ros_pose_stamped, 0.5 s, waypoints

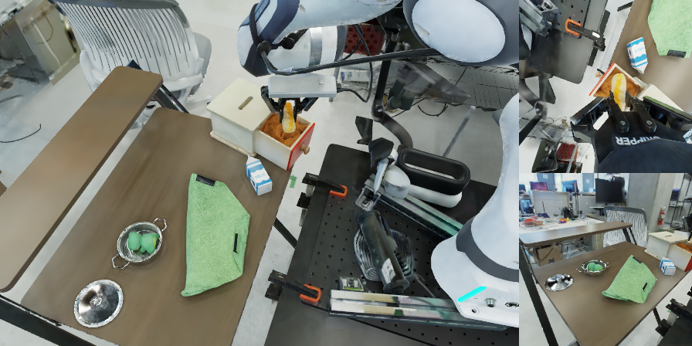R 455 -216 135, 1 2 -100, 90 44 2, 29. Camera 268 421 794, 23 -55 -80, -93 -38 0
pose: {position: {x: 0.4548, y: -0.2155, z: 0.1354}, orientation: {x: 0.530, y: 0.848, z: 0.011, w: 0.000}}
gripper: {position: 0.0292}

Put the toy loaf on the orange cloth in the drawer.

pose: {position: {x: 0.4621, y: -0.2207, z: 0.1329}, orientation: {x: 0.532, y: 0.847, z: 0.000, w: -0.001}}
gripper: {position: 0.0001}
